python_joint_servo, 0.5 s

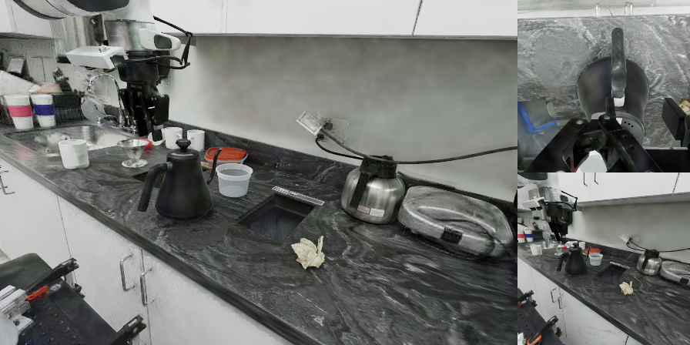R joints 1 -38 5 -156 3 125 5, 366 34 220, 10 0 -99, 3 100 0, 49. Camera 11 -469 369, 80 47 -36, 54 -84 8
arm.servo_j([0.013, -0.658, 0.086, -2.716, 0.044, 2.173, 0.079])
arm.gripper.move(0.049)

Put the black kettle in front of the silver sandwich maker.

arm.servo_j([-0.015, -0.623, 0.075, -2.739, 0.032, 2.281, 0.092])
arm.gripper.move(0.050)
